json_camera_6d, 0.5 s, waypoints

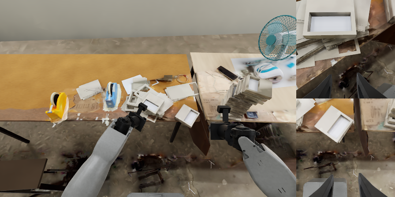R 303 135 670, 1 3 100, 100 1 -1, 35. L -33 118 848, 39 -2 92, 81 48 -33, 34. Base. Head 0 56. Camera 887, 0 -56 -83
{"right": {"position": [0.303, 0.135, 0.670], "rotation": [0.008, -1.000, 0.030, 1.000, 0.008, -0.007], "gripper": 0.035}, "left": {"position": [-0.033, 0.118, 0.848], "rotation": [0.434, -0.877, -0.206, 0.812, 0.480, -0.332], "gripper": 0.034}, "base": [0.000, 0.000, 0.000], "head": [0.000, 0.980]}

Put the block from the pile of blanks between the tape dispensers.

{"right": {"position": [0.303, 0.135, 0.670], "rotation": [0.008, -1.000, 0.028, 1.000, 0.008, -0.008], "gripper": 0.036}, "left": {"position": [-0.033, 0.118, 0.848], "rotation": [0.434, -0.877, -0.206, 0.812, 0.480, -0.331], "gripper": 0.035}, "base": [0.024, 0.002, 0.000], "head": [0.000, 0.980]}
